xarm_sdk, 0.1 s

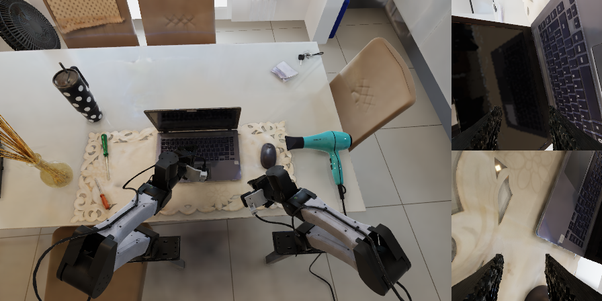R 197 -104 58, 44 50 -74, 68 36 64, 43. L 307 111 147, 79 -42 -43, -37 23 -90, 49. Camera -123 21 996, 45 -3 -89, -5 -100 1
right.set_servo_cartesian([196.6, -103.9, 58.2, 139.2, -10.4, 126.8])
right.set_gripper_position(389)
left.set_servo_cartesian([307.1, 110.5, 146.9, -115.8, 1.5, -118.9])
left.set_gripper_position(442)

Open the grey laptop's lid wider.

right.set_servo_cartesian([216.4, -95.3, 98.4, 131.8, -10.1, 127.1])
right.set_gripper_position(402)
left.set_servo_cartesian([333.4, 105.9, 181.1, -107.2, 0.3, -118.1])
left.set_gripper_position(449)
